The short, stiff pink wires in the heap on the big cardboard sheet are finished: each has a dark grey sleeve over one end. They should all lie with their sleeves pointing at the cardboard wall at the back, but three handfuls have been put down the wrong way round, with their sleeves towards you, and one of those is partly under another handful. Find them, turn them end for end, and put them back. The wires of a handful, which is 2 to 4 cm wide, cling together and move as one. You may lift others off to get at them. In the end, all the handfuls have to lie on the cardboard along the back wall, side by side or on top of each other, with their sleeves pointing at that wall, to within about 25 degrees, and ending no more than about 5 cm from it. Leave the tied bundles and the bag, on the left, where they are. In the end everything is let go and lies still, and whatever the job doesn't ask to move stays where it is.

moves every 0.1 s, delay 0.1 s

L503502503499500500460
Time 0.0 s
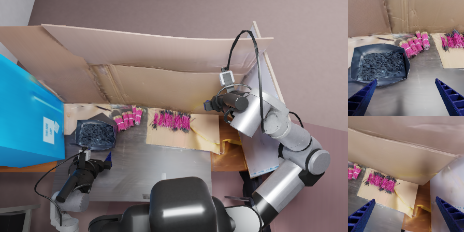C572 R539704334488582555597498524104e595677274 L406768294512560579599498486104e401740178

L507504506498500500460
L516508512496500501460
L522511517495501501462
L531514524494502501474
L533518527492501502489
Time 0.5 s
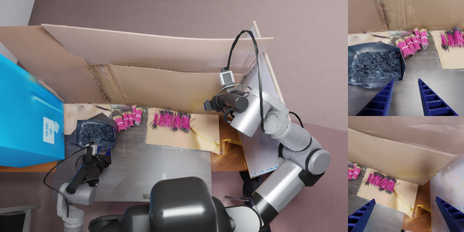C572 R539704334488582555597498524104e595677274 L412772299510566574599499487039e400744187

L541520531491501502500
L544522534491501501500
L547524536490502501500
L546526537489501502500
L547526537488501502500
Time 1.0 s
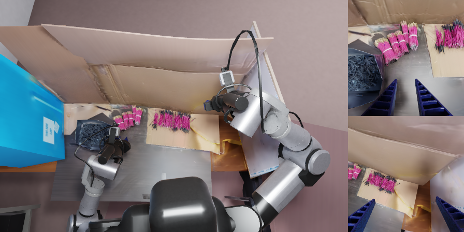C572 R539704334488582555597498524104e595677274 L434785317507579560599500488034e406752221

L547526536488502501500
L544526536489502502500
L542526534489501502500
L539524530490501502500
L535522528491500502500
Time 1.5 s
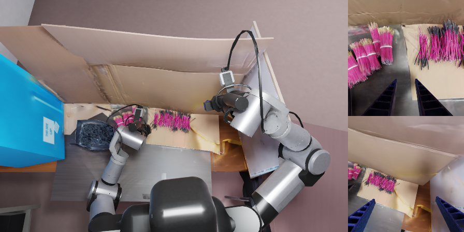C572 R539704334488582555597498524104e595677274 L456799334507590543599500485034e423748249

L528523524492500502500e526475538
L524523520493501501500e522474533
L513520513495501502500
L510516508496500501500
L505508503
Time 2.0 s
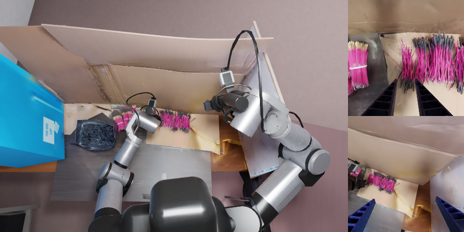C572 R539704334488582555597498524104e595677274 L466809343505594534599500485034e435740263

L502502501
hold
hold
hold
hold
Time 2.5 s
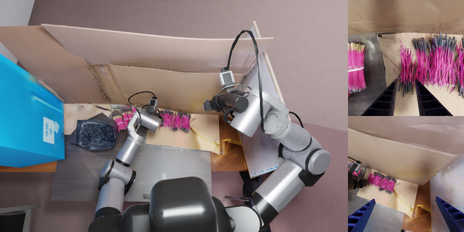C572 R539704334488582555597498524104e595677274 L467810344505594533599500485034e437738264

hold
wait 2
L500502500
L499504500
L498505499
L498504498
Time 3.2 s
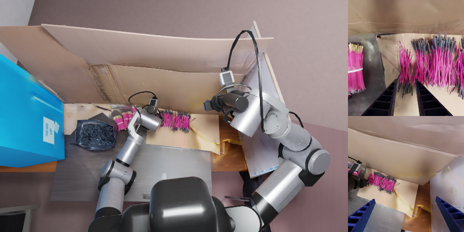C572 R539704334488582555597498524104e595677274 L467810344505594533599500485034e437738264

L499505498e492497502
L499505499e492495503
L496505501
L498505500
L498505500
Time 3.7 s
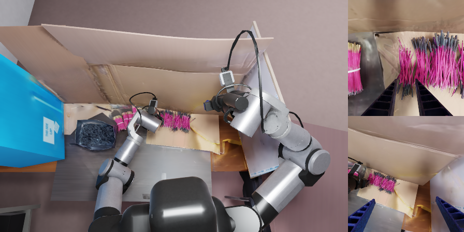C572 R539704334488582555597498524104e595677274 L467813344505594533599500485034e435737265

L499505500
L499505499
L500505499e495496503
L500506500e495495503
L495505501
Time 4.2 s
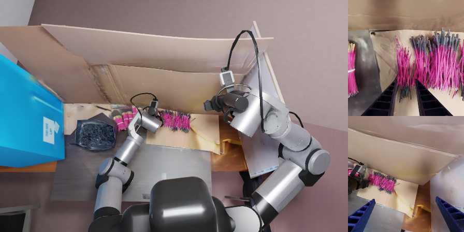C572 R539704334488582555597498524104e595677274 L467815344506594533599499485034e435737265

L497505500
L498505500
L499506499
L500505499
L500500500
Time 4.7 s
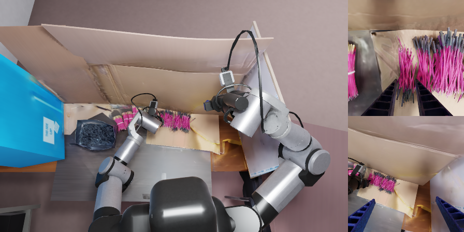C572 R539704334488582555597498524104e595677274 L467817344506594533599499485033e436736266

L500500500
hold
hold
L500501499500500500480
L500500499500500500480
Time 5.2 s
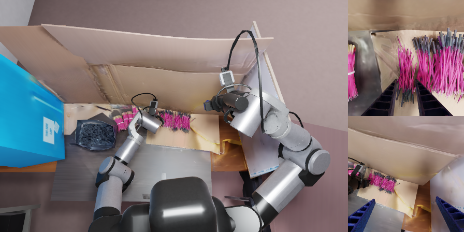C572 R539704334488582555597498524104e595677274 L467816344506594533599499485026e436736266

L499501499500500500488
L498501499500500500493
L499501499500500500494
L499501499500500500495
L499501499500500500495
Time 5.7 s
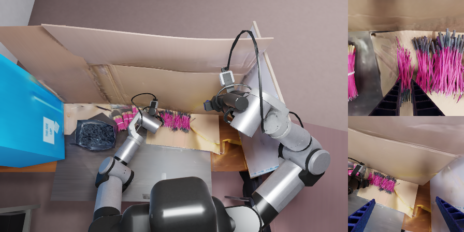C572 R539704334488582555597498524104e595677274 L467816344506594534599499485019e435736266

L499501499500500500505
hold
hold
L499493499499500500507
L499486498
L500476499500498499500
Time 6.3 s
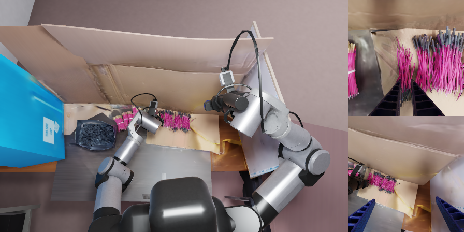C572 R539704334488582555597498524104e595677274 L466815343505594532599500485018e435736265

L502469501501496498500
L501471501501482493507
L501474501501469488500
L500500500500500500500
L500500500500500500507
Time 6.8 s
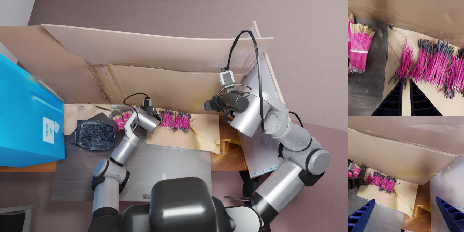C572 R539704334488582555597498524104e595677274 L466805341505594533599492507014e431737264

L498497499500490497500
L502493503501496498500
L501497503501500500507
L501496504
L502496503
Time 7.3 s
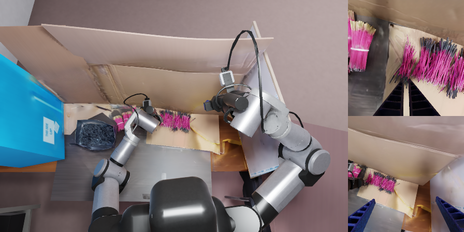C572 R539704334488582555597498524104e595677274 L465806340504595532599492512009e431737264

L502496503501500499507
L501497503
L501498502
L500499501500500500507
hold
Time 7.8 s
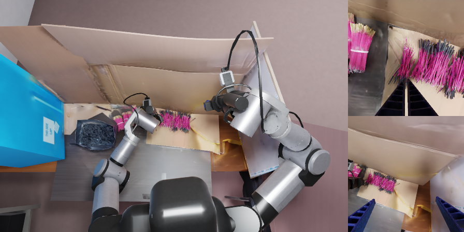C572 R539704334488582555597498524104e595677274 L466805341505594533599491512006e431737264

hold
L501500500500500500507
hold
hold
L500500500500500500507
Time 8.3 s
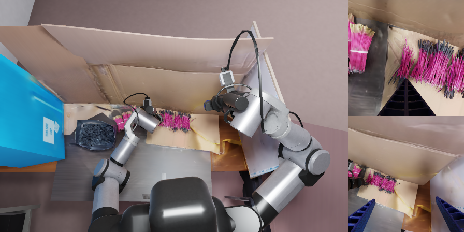C572 R539704334488582555597498524104e595677274 L466805341505594533599491512002e431737264

hold
hold
L500500500500500500507
L499503501500504501533
L498505502500508503533
L496508503499512505522
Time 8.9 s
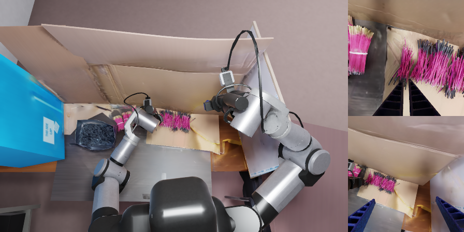C572 R539704334488582555597498524104e595677274 L466805342505594532599492508020e431737265

L496509505499515506505
L496509504499512505500
L497507502500509504500
L498504501500505502500
Le497496503
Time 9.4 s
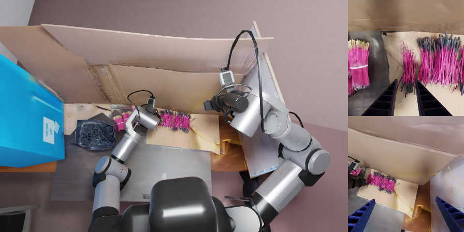C572 R539704334488582555597498524104e595677274 L464809343504595531599500487033e433734267

Le497496502
L497500501
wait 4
L499502499
L499504498
L499505498
